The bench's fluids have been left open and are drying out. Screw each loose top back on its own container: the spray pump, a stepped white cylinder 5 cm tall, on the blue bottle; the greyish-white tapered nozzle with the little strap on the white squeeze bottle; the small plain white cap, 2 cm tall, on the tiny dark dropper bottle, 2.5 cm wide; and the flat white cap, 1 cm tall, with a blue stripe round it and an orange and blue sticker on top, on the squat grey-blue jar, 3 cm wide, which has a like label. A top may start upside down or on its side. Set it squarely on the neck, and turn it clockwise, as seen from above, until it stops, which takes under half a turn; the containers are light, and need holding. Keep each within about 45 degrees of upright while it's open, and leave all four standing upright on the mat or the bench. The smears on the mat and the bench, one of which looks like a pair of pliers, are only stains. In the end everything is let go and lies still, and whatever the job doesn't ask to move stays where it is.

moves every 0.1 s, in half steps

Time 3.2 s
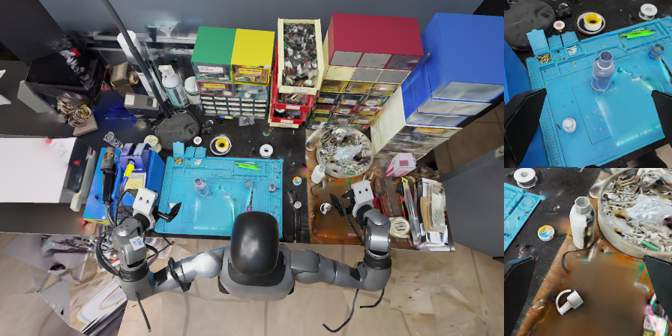C569 R573708312471559575594500535082e585701246 L439693301536559572591494460082e427690239

R499500510504496504476
R498500520507490507476
R493500545517478510486
R493500566527468511500
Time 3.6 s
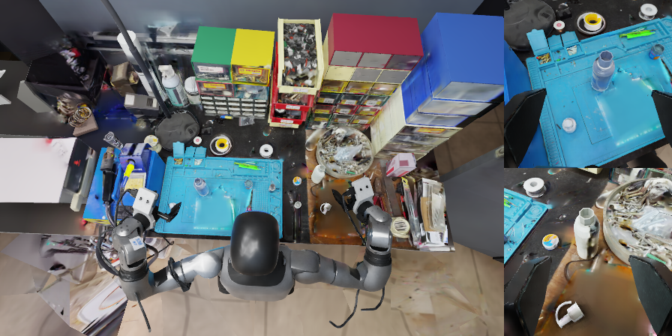C569 R572708317462552576590503543059e585701248 L439693301536559572591494460082e427690239

R487500581532458500500
R482500587534454484500
R475502578527452453500
R472508567522454430500
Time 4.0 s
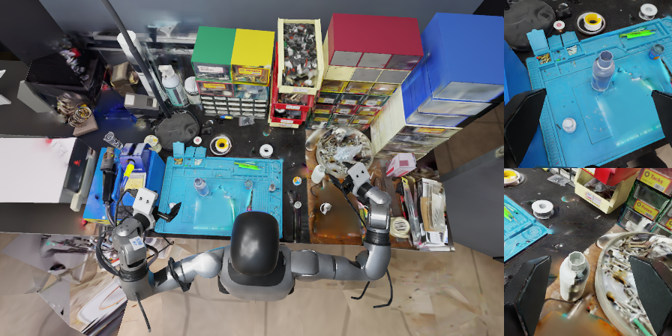C569 R569707330448541574578488562059e585699254 L439693301536559572591494460082e427690239

R473514539508456412500
R478520518497460405500
R487528492483462405500
R492538481474462407500
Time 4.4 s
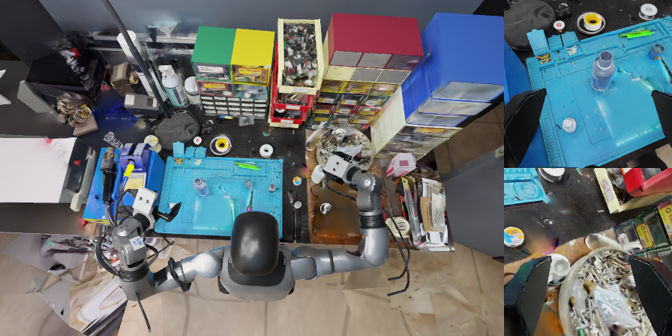C569 R562706335458567561535450579059e583689264 L439693301536559572591493460082e427690239

R500548466464460407500
R501546458462456409500
R505538452463452419500
R506534450464450429500
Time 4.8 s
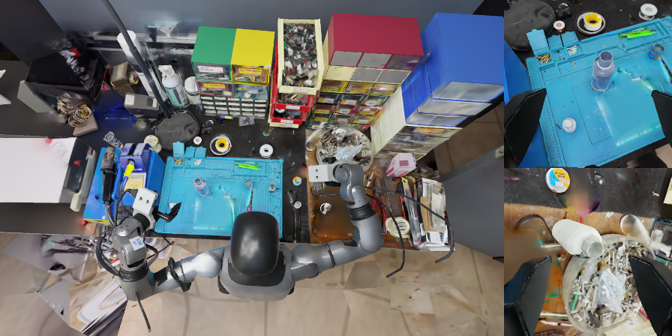C569 R561712329483592536486462591059e581688272 L439693301536559572591493460082e427690239

R506530450468452442500
R508536449467456450500
R512562431463448452500
R515576417461436449500
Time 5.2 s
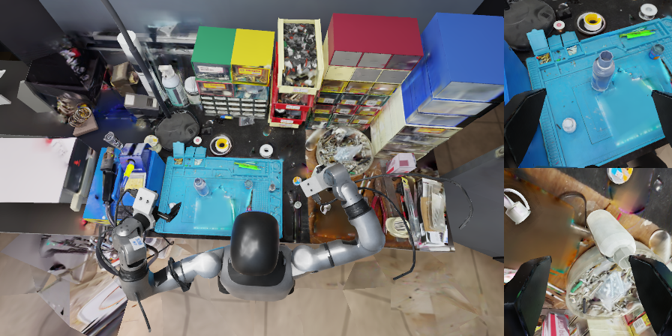C569 R561718319505598518450487586059e580682270 L439693301536559572591493460082e427690239

R523596406480426449500
R526598408501420452500
R524584428520436468500
R511562455528452481500
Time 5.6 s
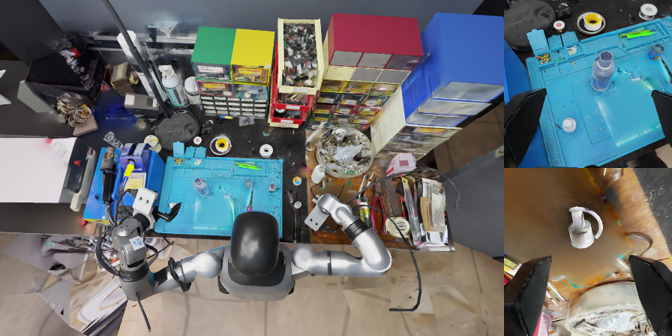C569 R567734304521595522420503561059e581681257 L439693301536559572591493460082e427690239

R504538478525472493500
R503524488519482496500
R500510498510490499500
R502504500
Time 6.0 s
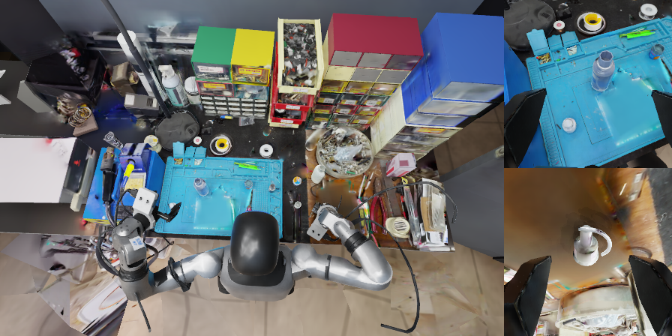C569 R567738302519592534415499552059e580679250 L439693301536559572591493460082e427690239

hold
hold
hold
R504508502
R507516507500498498500
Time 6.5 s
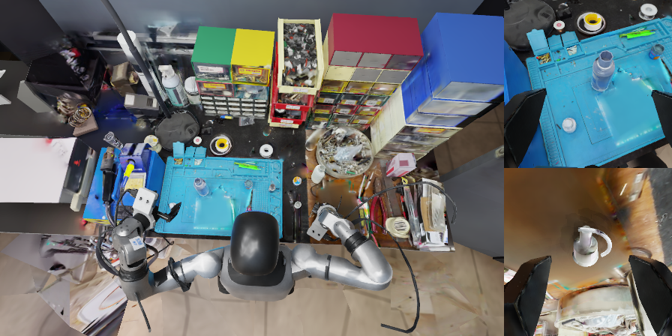C569 R567739302519592534414499552059e580680250 L439693301536559572591493460082e427690239

R514528516500496498500
R520536522500492498500
R520536522500494498500
R516532520
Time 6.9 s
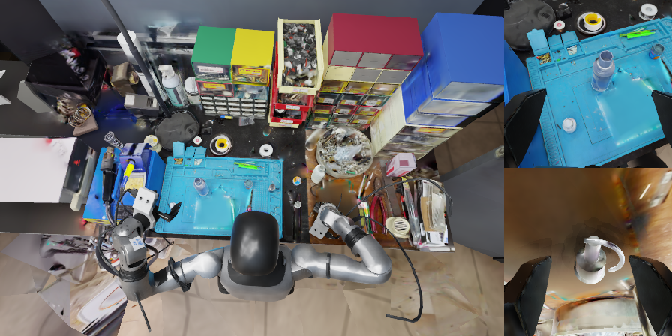C569 R570745305519592534413500549059e581681254 L439693301536559572591493460082e427690239

R510520515
R507512511
R503504506502500500460
R500502504502500500460
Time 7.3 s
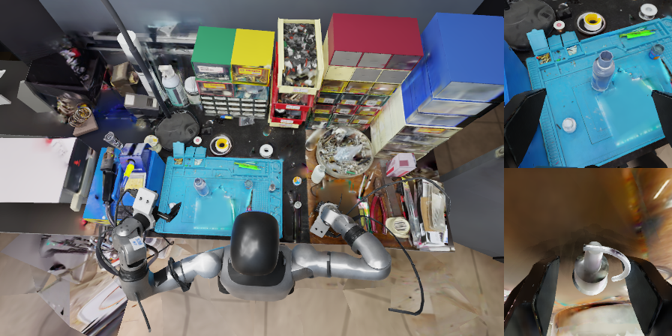C569 R571747306519592534413500549046e582682256 L439693301536559572591493460082e427690239

R500502502502500500464
R500500502502500500475
R498500502500498500475
R498500502500498500475
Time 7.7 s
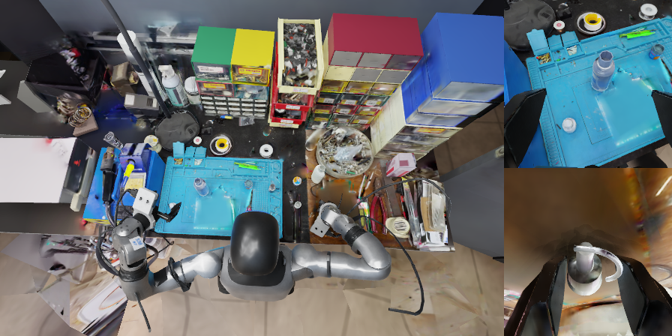C569 R571747306519592535413500549035e582681256 L439693301536559572591493460082e427690239

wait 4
R496486498500502502490
R492472495499504506490
R481466486491512527490
R474468477483520544490
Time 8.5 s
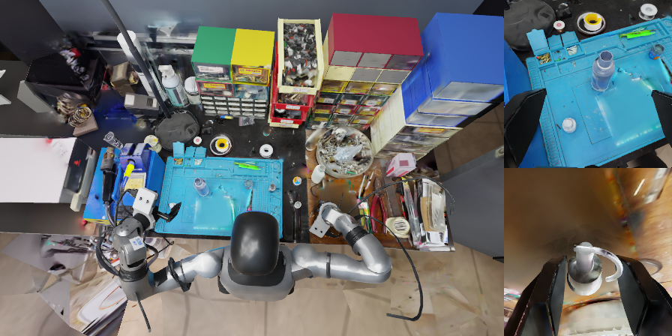C569 R569744304512594531414495551035e581681254 L439693301536559572591493460082e427690239

R467480472475524562490
R463488474474524570490
R464494476472524571490
R468496478472522571490
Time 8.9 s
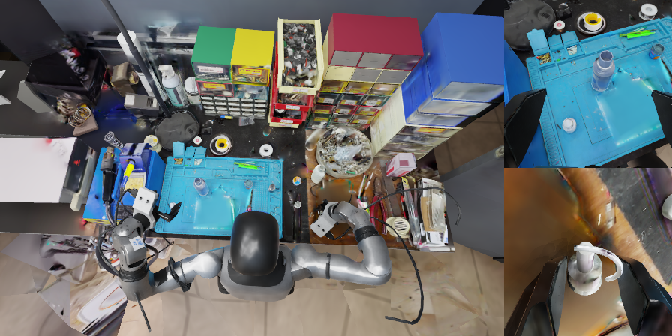C569 R563743300478596515428474564035e581681254 L439693301536559572591493460082e427690239

R468498480464520570490
R470494481458520566490
R468490482451520559490
R466488482448522554490
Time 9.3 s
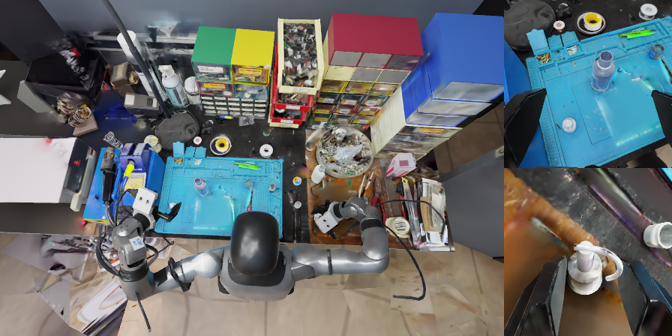C569 R557743295445583492445471579035e583685261 L439693301536559572591493460082e427690239

R460490481444524550490
R458494479442528548490
R460498477445528544490
R462500478447526540490
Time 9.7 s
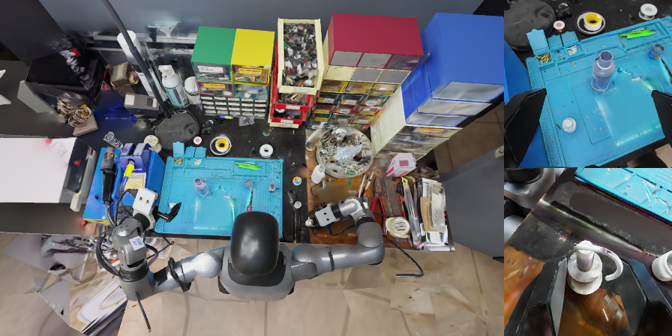C569 R549743290423559476462488592035e583692267 L439693301536559572591493460082e427690239

R468504482456520533490
R471506487463516528490
R483510492476512517490
R491512495487508509490
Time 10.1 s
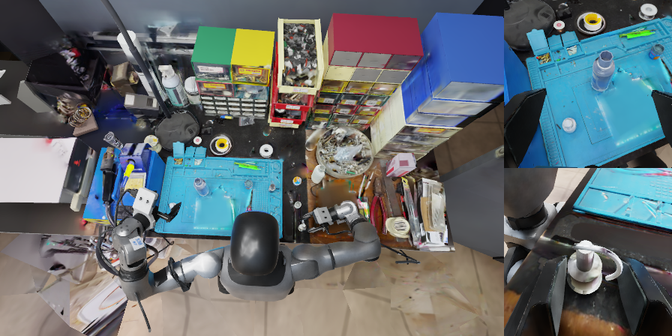C569 R544745287413540471470502595035e583697269 L439693301536559572591493460082e427690239

R498508498494504501523
R502504500498504500523
R504502500498504500519
R504500500
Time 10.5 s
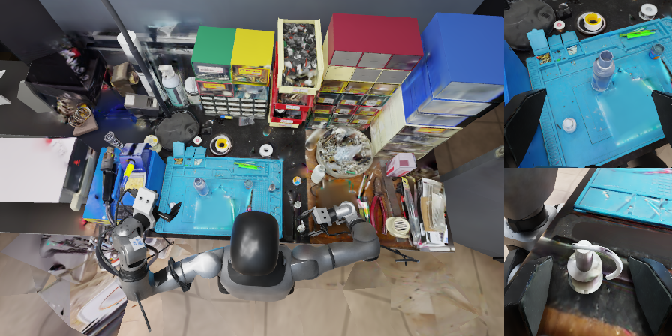C569 R543746287413539471470503595057e583698269 L439693301536559572591493460082e427690239

hold
R504498502
hold
hold
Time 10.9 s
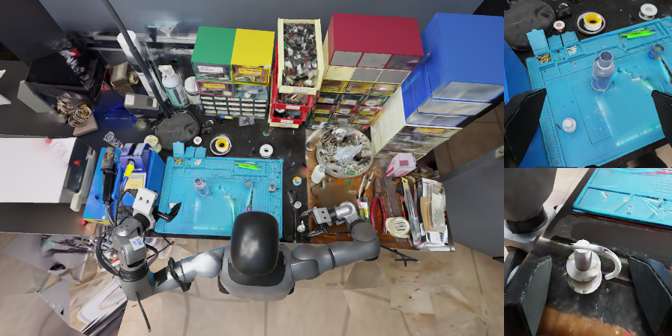C569 R543746287412539472471503596057e583698269 L439693301536559572591493460082e427690239

hold
hold
hold
R502494500 L502504498505502494490
R500490500 L506508497509506491490
